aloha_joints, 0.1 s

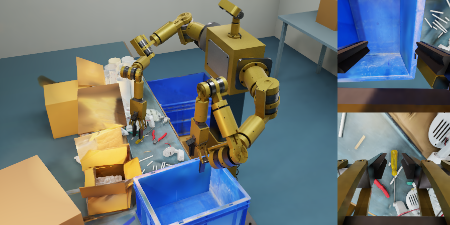R joints -20 92 32 -42 49 90 14, 470 -60 55, 9 7 -99, 61 -79 0, 31. L joints 7 42 -51 -109 -101 134 -80, 352 478 262, 2 -3 -100, 2 -100 3, 91. Camera 862 1537 1330, -28 -78 -56, -94 34 0
[0.127, 0.731, -0.896, -1.904, -1.766, 2.339, -1.388, 1.00, -0.353, 1.612, 0.567, -0.734, 0.862, 1.572, 0.245, 0.34]

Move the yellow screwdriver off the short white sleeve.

[0.127, 0.731, -0.896, -1.904, -1.766, 2.339, -1.388, 1.00, -0.363, 1.618, 0.566, -0.716, 0.855, 1.555, 0.235, 0.34]
